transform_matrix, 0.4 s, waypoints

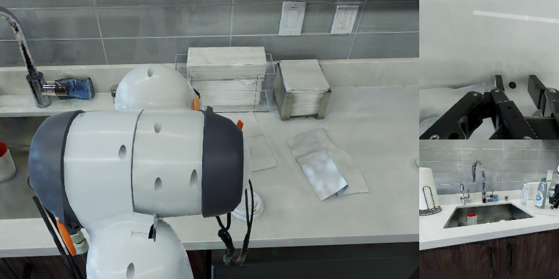R 445 -168 18, 13 -2 -99, 21 98 1, 35. Camera -201 -6 862, 66 -23 -72, -33 -94 0
matrix: -0.969 0.206 0.134 0.445 0.205 0.979 -0.023 -0.168 -0.136 0.006 -0.991 0.018; gripper: 0.035

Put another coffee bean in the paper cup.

matrix: -0.974 0.183 0.134 0.455 0.182 0.983 -0.022 -0.172 -0.136 0.003 -0.991 0.015; gripper: 0.036
